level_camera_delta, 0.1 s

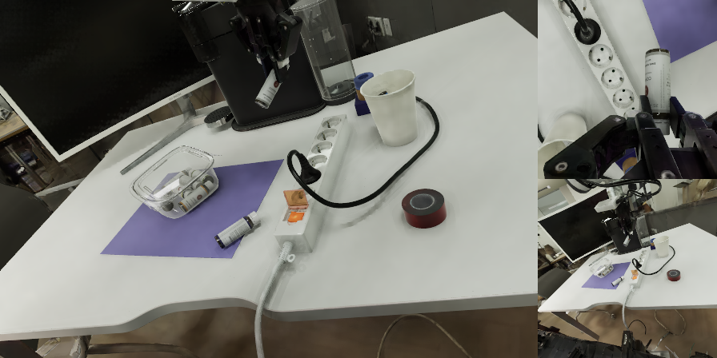R -61 179 586, -13 98 12, -67 -17 72, 22. Camera 374, -21 52 83, 93 38 0

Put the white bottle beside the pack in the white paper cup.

R553496500513479484478
